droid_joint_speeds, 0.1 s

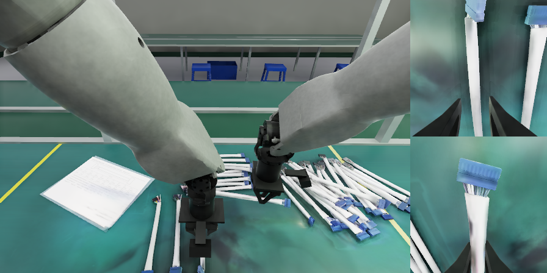R joints 41 -168 -23 107 88 30 -31, 529 -101 84, 0 0 -100, -99 13 0, 13. L joints -40 176 23 -117 15 -20 24, 457 64 43, 1 1 -100, 2 100 1, 28. Torso joints -520. Base. Camera 151 58 532, 84 0 -54, 0 -100 0

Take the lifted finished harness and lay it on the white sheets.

[0.05, -0.07, 0.00, -0.12, 0.29, -0.20, -0.12, 1.00, 0.27, -0.07, 0.05, -0.01, -0.16, -0.26, -0.01, 0.67, 0.000, 0.000, 0.000, 0.00]
